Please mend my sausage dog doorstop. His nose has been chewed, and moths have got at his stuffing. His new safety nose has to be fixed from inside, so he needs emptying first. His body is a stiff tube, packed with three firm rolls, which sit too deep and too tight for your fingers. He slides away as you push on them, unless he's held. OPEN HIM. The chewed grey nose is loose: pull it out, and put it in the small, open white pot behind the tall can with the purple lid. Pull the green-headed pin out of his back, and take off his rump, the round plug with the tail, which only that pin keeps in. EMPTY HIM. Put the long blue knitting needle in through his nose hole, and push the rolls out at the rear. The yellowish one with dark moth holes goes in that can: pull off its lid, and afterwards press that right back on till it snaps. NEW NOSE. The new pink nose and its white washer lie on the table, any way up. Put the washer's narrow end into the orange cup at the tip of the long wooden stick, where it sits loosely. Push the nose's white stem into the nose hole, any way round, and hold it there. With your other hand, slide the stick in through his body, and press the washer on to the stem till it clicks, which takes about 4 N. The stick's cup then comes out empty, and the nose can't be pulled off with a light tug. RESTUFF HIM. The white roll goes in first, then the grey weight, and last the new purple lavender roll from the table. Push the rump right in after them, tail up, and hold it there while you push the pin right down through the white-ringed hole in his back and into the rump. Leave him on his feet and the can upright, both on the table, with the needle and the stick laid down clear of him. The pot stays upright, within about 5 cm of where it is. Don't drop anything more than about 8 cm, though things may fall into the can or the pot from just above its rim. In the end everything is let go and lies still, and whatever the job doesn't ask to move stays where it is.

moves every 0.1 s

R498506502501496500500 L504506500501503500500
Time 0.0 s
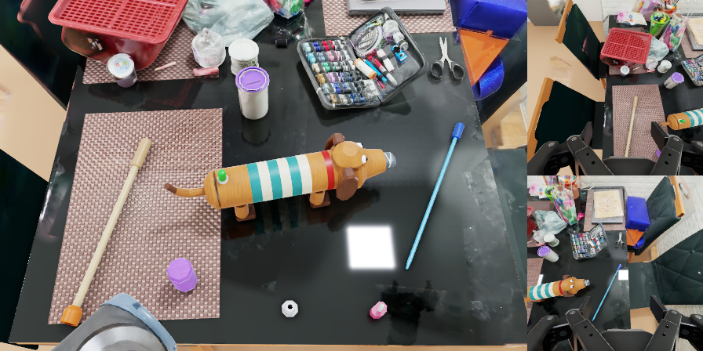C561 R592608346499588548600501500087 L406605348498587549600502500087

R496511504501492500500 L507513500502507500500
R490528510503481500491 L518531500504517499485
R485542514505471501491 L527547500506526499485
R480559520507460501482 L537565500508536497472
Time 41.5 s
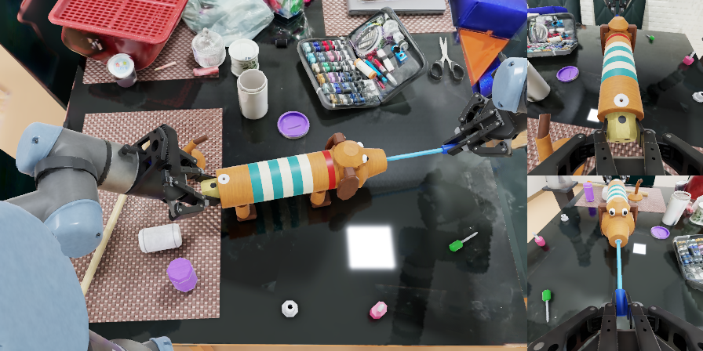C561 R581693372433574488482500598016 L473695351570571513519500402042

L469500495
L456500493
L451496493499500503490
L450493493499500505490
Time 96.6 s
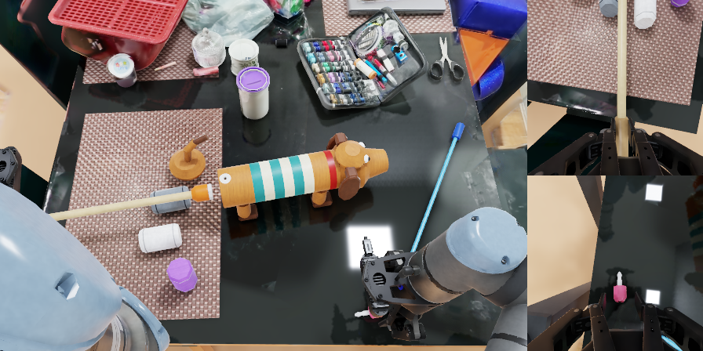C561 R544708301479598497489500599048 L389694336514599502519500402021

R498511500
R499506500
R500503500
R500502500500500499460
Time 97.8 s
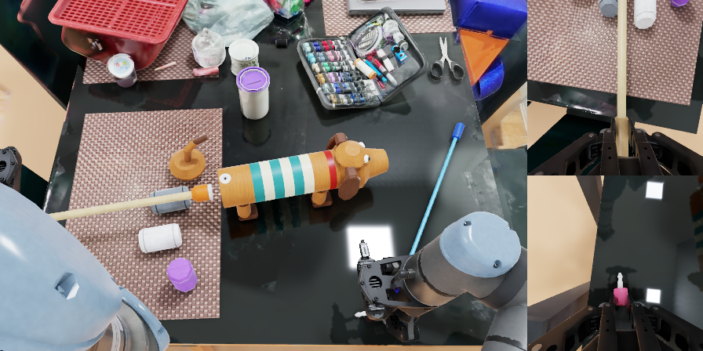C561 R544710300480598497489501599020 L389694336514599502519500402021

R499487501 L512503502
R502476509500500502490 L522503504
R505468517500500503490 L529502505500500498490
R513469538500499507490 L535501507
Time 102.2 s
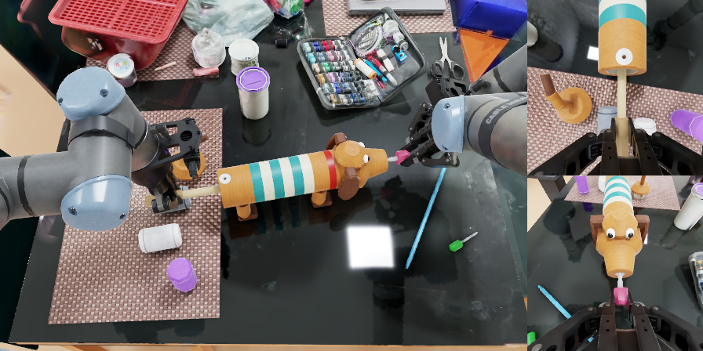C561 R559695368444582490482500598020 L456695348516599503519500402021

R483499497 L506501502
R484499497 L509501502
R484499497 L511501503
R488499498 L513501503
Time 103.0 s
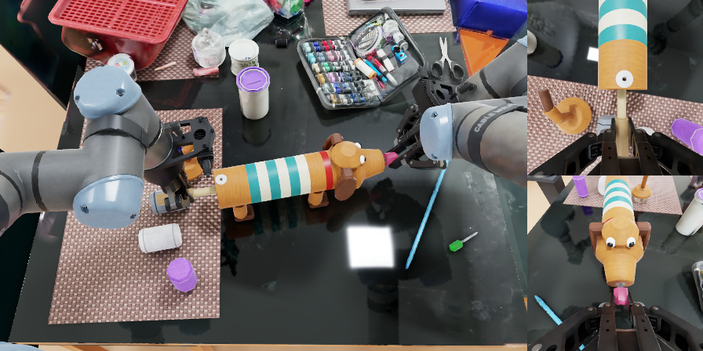C561 R554695367444582490482500598020 L461695349516599503519500402021

L515502503
L513501503
L512501502
L511500502
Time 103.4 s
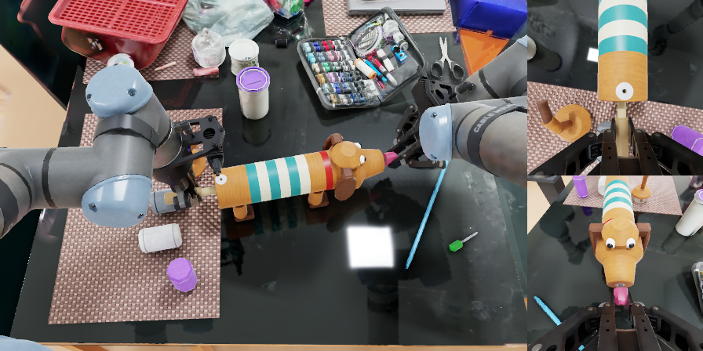C561 R553695367444582490482500598020 L464696350516599503519500402021

L510500502
L510500502
L509500502
L506500502
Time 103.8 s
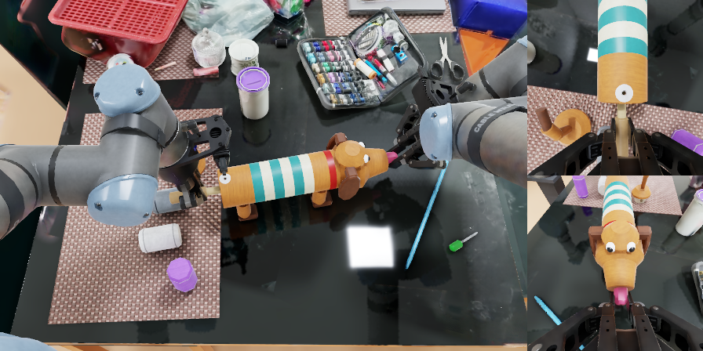C561 R554695367444582490482500598020 L466696350516599503519500402021

L505500501
L504499501
L503499501
R500500500 L500500500
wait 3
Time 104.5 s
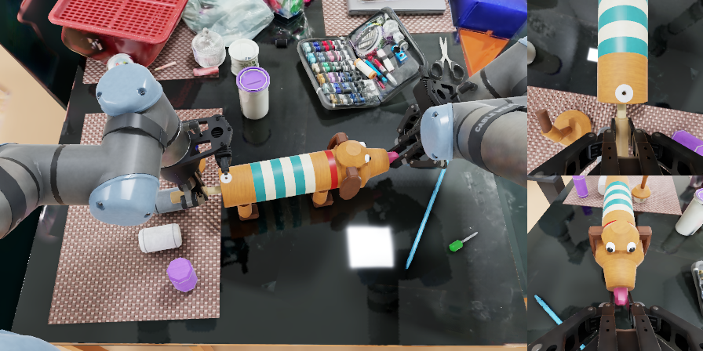C561 R554695367444582490482500598020 L467696350516599503519500402021

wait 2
L492500498
L485499497
L462499493
L443499489
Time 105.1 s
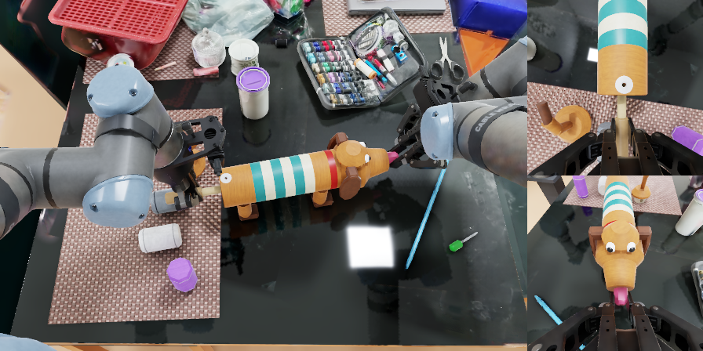C561 R554695367444582490482500598020 L463696350516599503519500402021

R502501500 L422499485
R504501501 L407499482
R505501501 L398499480
R507500501 L393499479
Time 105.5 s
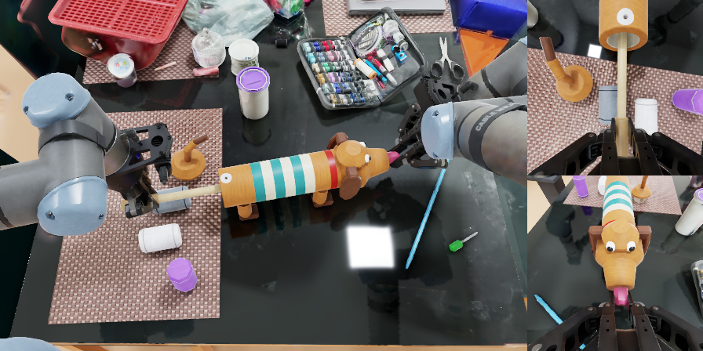C561 R554695367444582490482500598020 L442695346516599503519500402021

R506500501 L390499478
R504500500 L389498478
R503500500 L388498477
L388498477500500501490
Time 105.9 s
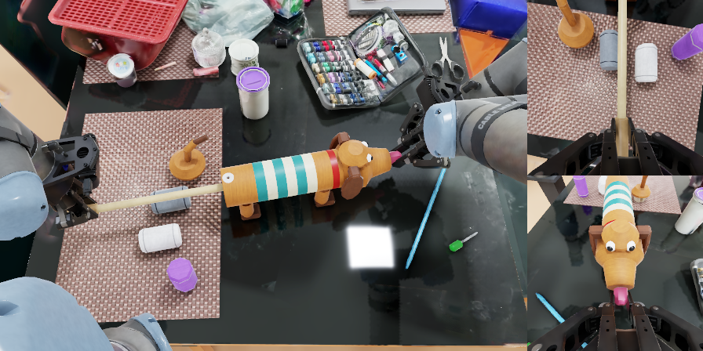C561 R555695367444582490482500598020 L415695341516599503519500402021

L397498480500502500490
L405497483500505499490
L437495494500516495490
L466493504500527492490
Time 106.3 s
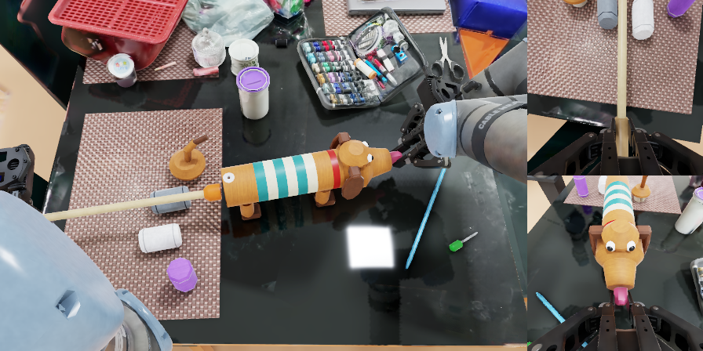C561 R556695367444582490482500598020 L393694337517598502513500401021

L496491516499539488490
L516491524499547486490
L530492531497553487490
L538495534497556489490
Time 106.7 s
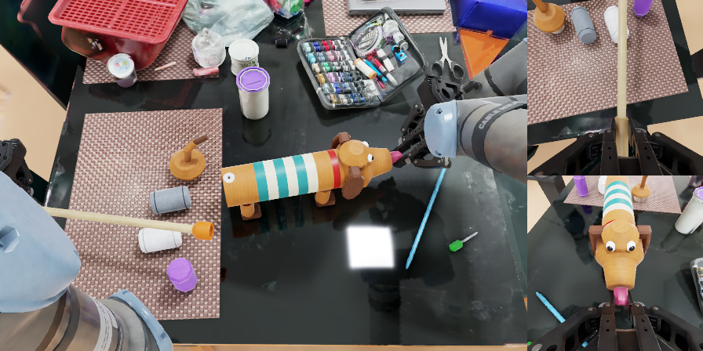C561 R556695367444582490482500598020 L395692342526596493477499403021

L543499538497558493490
L546502540498560496490
L548505542499560499490
L550507544500561500490
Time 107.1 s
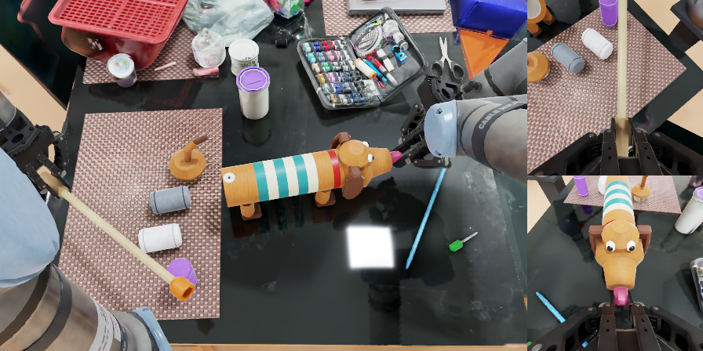C561 R556695367444582490482500598020 L405692352523595479433500425021

L551509545501561501490
L551510546502561501490
L551510546502561501490
L551510547502561501490
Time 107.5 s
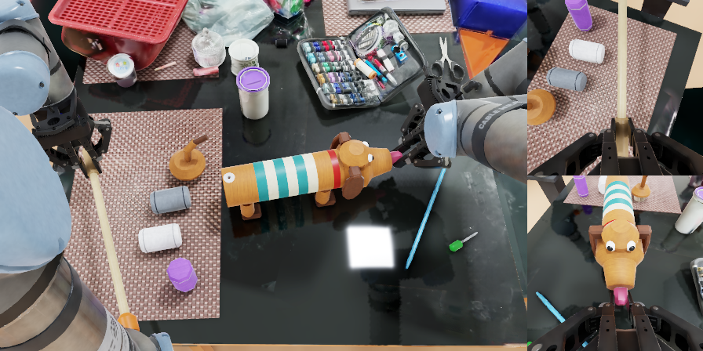C561 R556695367444582490482500598020 L417695363510595472405500468021

L549513544503558501490
L546516542504554500490
L535531532508541500490
L524545523512528499490
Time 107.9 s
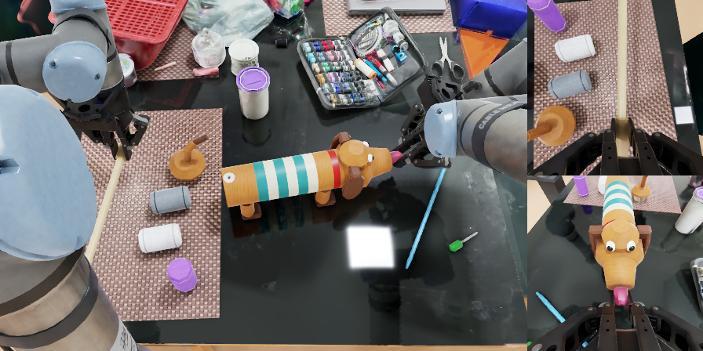C561 R556695367444582490482500598020 L428699373497597474401500512021

L514546514511517499490
L508544507508509499490
L504531503505504499514
L502520501503502499513
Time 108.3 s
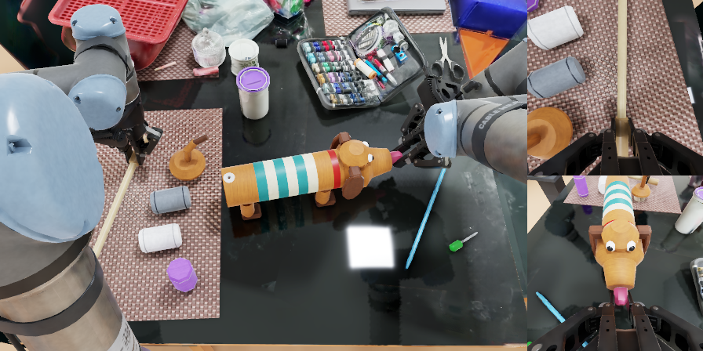C561 R556695367444582490482500598020 L430709375496598482402500522021

L501511500501501499513
L501506499500501500513
L500503499500500500507
L500502499
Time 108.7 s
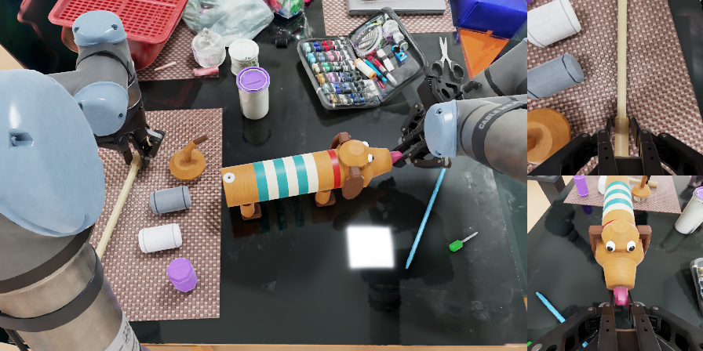C561 R556695367444582490482500598020 L431711375496598483403500523034

hold
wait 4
L499493497
L499487494
L498474485499496500500
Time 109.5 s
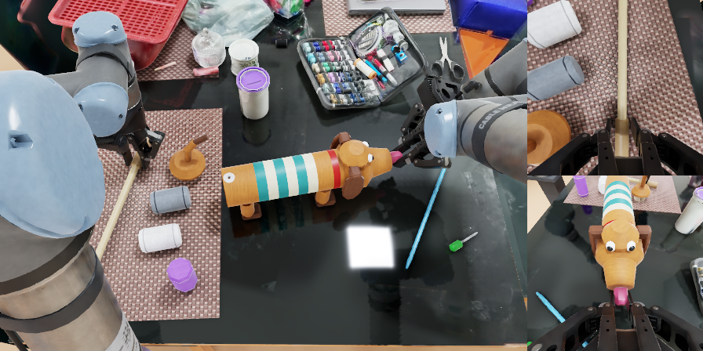C561 R556695367444582490482500598020 L430710375496598483403500522034

L497464478498492500500
L499466470494479501507
L501472465490468501506
L504480462487458500512
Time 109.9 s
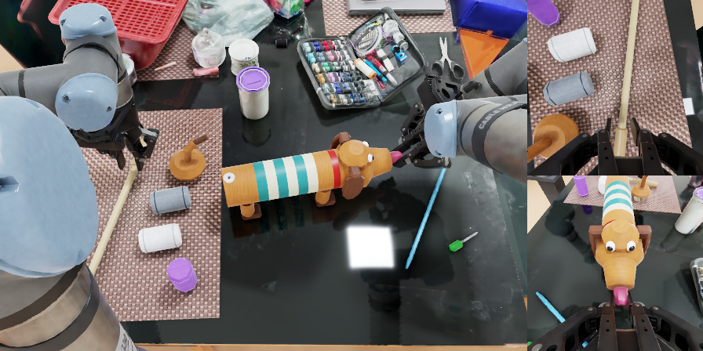C561 R556695367444582490482500598020 L430703368498597478400500508037

L506486461485451499512
L507489461484447497511
L508491461484445496511
L508493461484444493511
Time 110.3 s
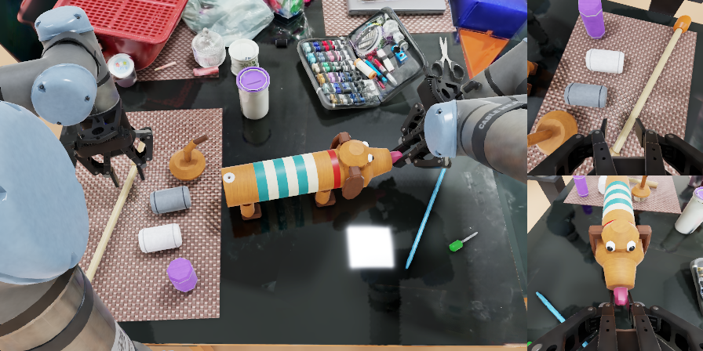C561 R556695367444582490482500598020 L432700358512594468406500466048

L509494460485444492510
L509494461486444490511
L509494462487444488510
L509494462489443487505
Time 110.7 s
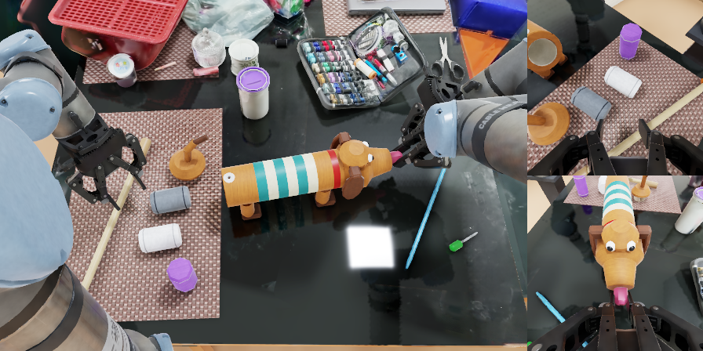C561 R556695367444582490482500598020 L434699349535588468432500426059

L509494463490443485505
L509494464492443484500
L509494464494444483500
L509494467496446484500
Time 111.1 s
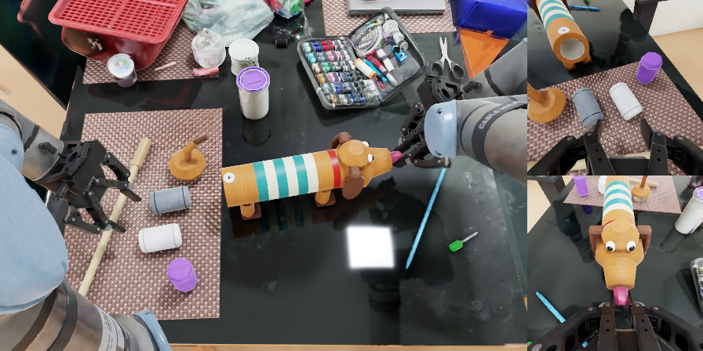C561 R556695367444582490482500598020 L436698339558580484474500404062

L508495469498449484500
L507496476500458487500
L505497481501467490500
L503498488501479494500
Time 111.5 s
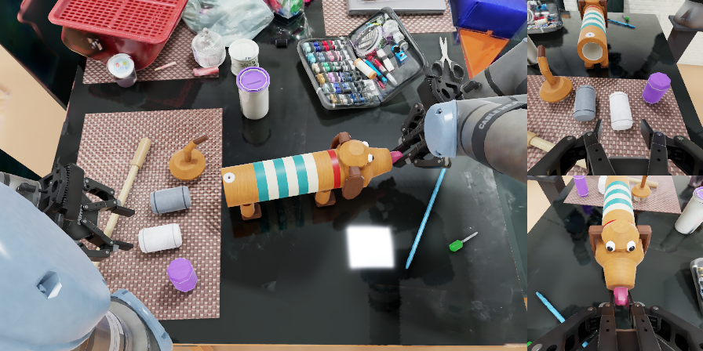C561 R556695367444582490482500598020 L438697333569572507510500401062

L502499494501487496500
L501499497500493498500
L500500499500497499500
hold
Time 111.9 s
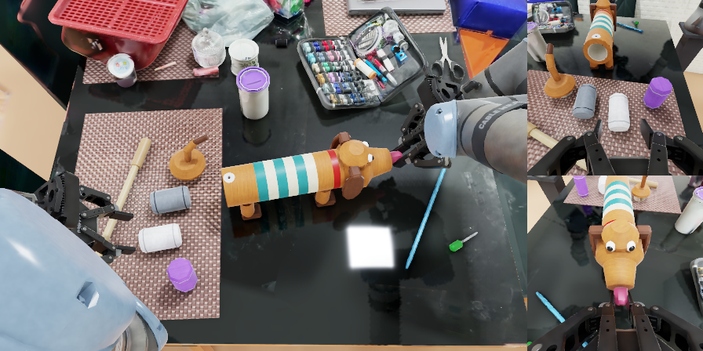C561 R556695367444582490482500598020 L438697331569571513518500402062

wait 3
L501505501
L501510501
L504520501
L507527502
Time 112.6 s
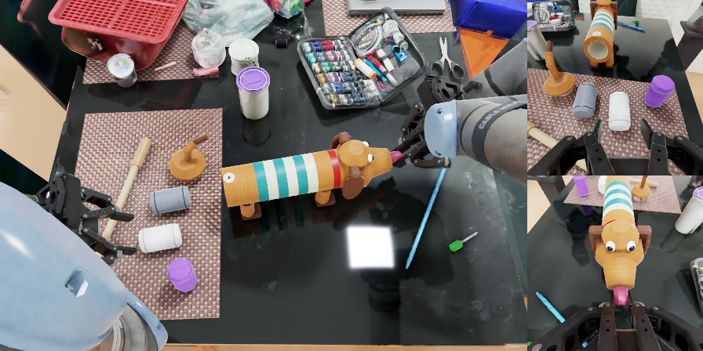C561 R556695367444582490482500598020 L438699332569571513519500402062

L510529502
L512529502
L513524502
L514521502
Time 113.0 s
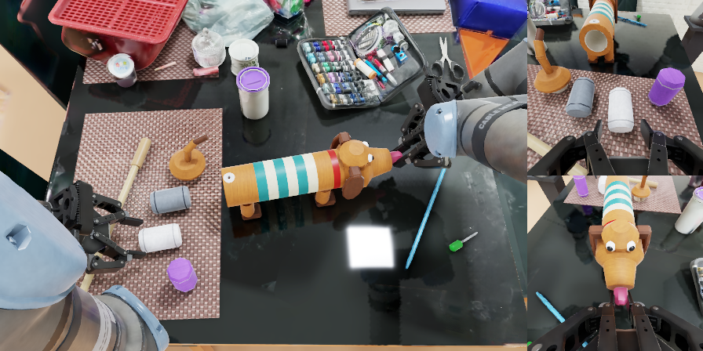C561 R556695367444582490482500598020 L441705332569571513519500402062

L511514502
L508509501
L505505501
L503503500
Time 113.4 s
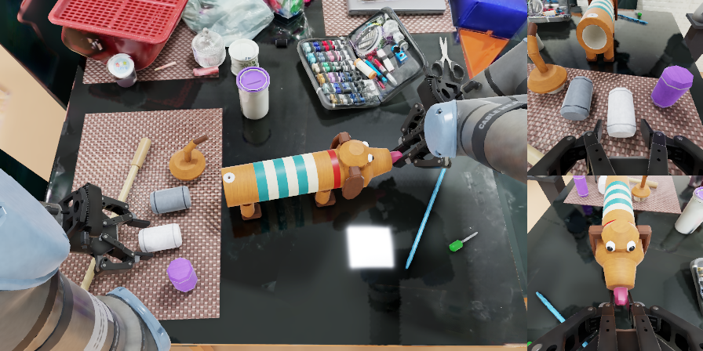C561 R556695367444582490482500598020 L443708333569571513519500402062

L501501500500500500460
L500501500500500500460
L500500500500500500460
hold
